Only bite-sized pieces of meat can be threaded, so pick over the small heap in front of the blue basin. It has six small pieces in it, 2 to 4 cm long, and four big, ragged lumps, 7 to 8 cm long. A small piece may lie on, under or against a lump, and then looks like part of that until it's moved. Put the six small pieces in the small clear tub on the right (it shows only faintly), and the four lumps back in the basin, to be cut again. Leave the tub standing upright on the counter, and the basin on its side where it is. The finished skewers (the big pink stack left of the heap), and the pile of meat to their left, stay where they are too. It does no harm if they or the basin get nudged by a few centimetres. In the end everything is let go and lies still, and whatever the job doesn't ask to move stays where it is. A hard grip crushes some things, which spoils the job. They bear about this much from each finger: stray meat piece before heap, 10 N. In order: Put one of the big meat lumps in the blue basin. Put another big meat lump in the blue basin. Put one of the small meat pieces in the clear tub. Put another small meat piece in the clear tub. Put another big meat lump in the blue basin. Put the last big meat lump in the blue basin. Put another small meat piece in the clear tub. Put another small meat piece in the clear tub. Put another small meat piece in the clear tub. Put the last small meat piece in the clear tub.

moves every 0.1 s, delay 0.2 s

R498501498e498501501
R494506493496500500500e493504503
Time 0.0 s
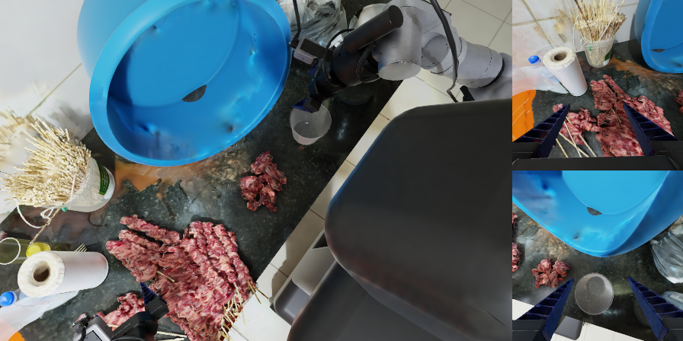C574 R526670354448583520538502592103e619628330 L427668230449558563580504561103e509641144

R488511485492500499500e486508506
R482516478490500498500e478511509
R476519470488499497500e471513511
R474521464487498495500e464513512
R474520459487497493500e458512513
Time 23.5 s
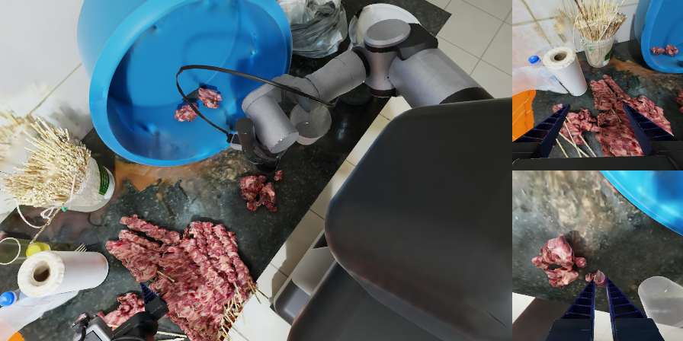C574 R510708316500600500531500595021e564625344 L427668230449558563580504561103e509641144

R502495504e504498502
R507485513498498500490e514494507
R514472525497495500490e526488511
R521460536498493501490e536482514
R527451540498490502490e542476514
R532446541500488502490e544472511
R534446538502486502490e541470508
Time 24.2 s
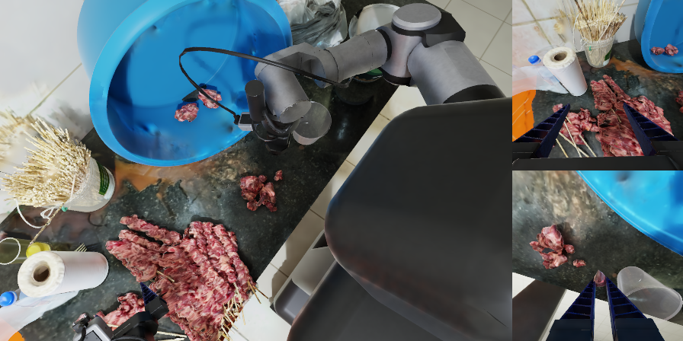C574 R519692329500600496519504598021e576618348 L427668230449558563580504561103e509641144

R532451530503486501490e535472504
R526461522503489500490e526477501
R516476512502493500490e515485500
R506491505501497500490e506494500
R502499501
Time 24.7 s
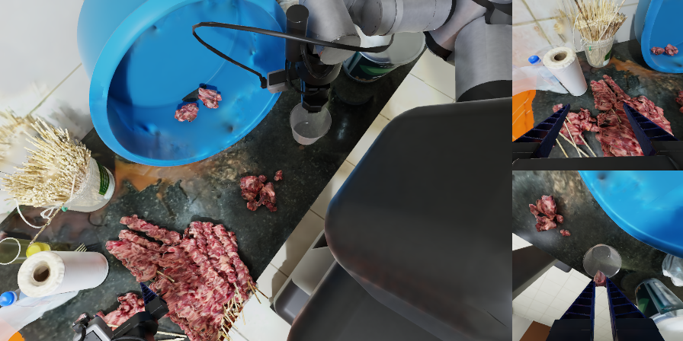C574 R534670343500600499497501600021e591606351 L427668230449558563580504561103e509641144

hold
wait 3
R498508500e499505500
R494530502499501501490e498516498
R493558502498502501490e497529494
R498576501e498537491
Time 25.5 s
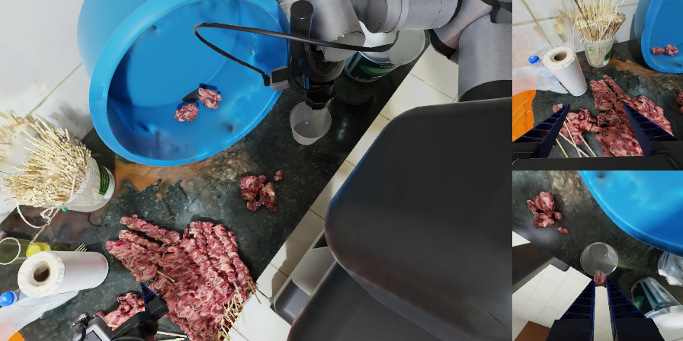C574 R532675345498600500497500600021e592609350 L427668230449558563580504561103e509641144

R505580497499500498490e499539488
R509570493500499498490e500533487
R509546493e501521491
R505519496e500509496
R501504499
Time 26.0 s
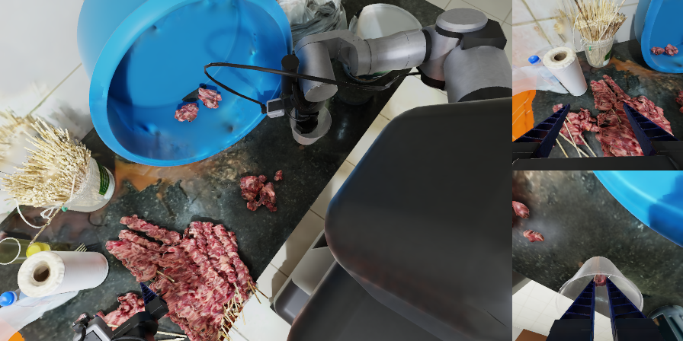C574 R534709344500600500497500600021e592622346 L427668230449558563580504561103e509641144

hold
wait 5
R499500500500500500514
R499499500500500500508
R500499501500500499505
hold
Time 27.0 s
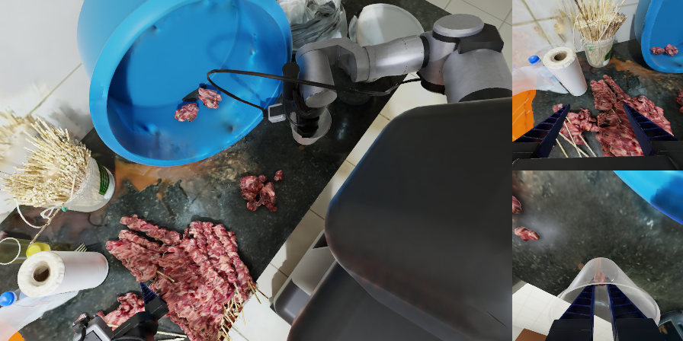C574 R534710343500600499497501600030e593624345 L427668230449558563580504561103e509641144

hold
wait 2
R498489501e500495502
R494462503500501501500e499483508
R492431505e500468513
R496416504e500461513
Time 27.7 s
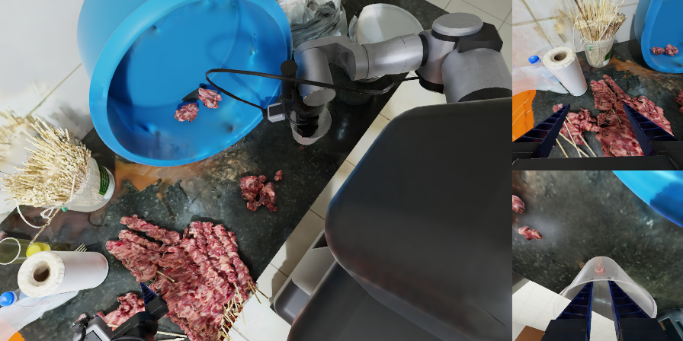C574 R534703343501600498498502600028e592621347 L427668230449558563580504561103e509641144

R501423501502498501500e501463510
R503448501e501475506
R501478501e501490502
R500495501
hold
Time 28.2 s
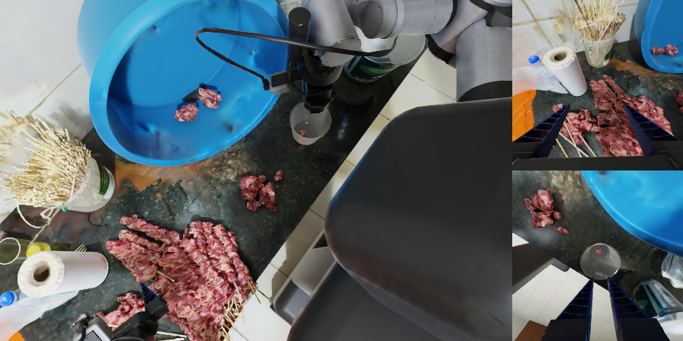C574 R534673343500600500496500600028e592608351 L427668230449558563580504561103e509641144

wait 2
R499503498500498500500e498502500
R493511492499493500500e492507500
R485523482498486500500e483514500
R479532474498481500500e475519499
R477538466498475499500e470521497
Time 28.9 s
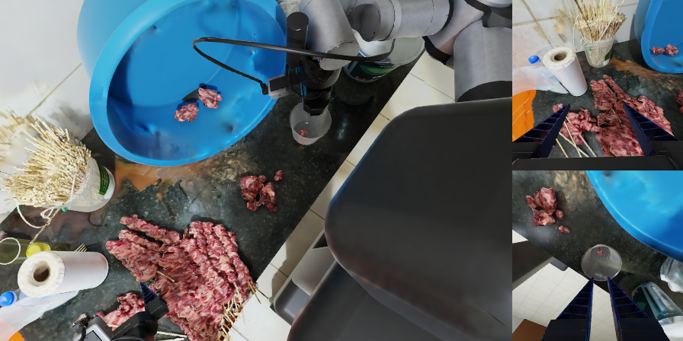C574 R531677340500600499486501599028e588611350 L427668230449558563580504561103e509641144

R476540460499471499500e465522495
R477539456500469500500e464521492
R479536455500468501500e465518490
R483532457500469500500e467515490
R488526463501472500500e470511490
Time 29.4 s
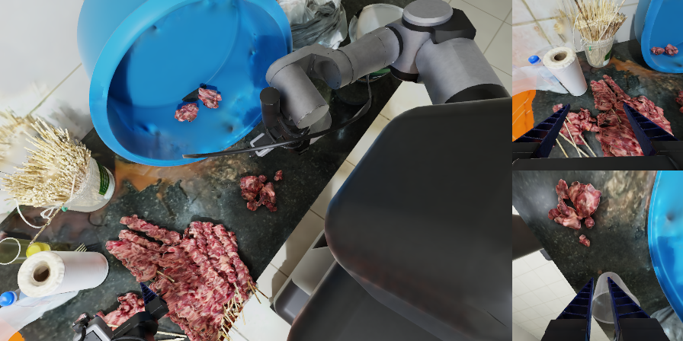C574 R518697320500600498438501578028e573620348 L427668230449558563580504561103e509641144

R492519472501479501500e478508491
R496512483501487501500e487504495
R498505492500495500500e494502497
R499501497
hold
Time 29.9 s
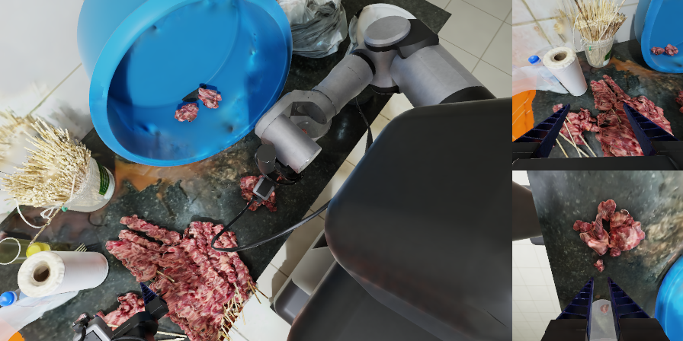C574 R515705308500600500416500555028e563624344 L427668230449558563580504561103e509641144

hold
hold
R501506499500497500512
R501512499500495500512
R502516499500494500507
R502515499500494500500
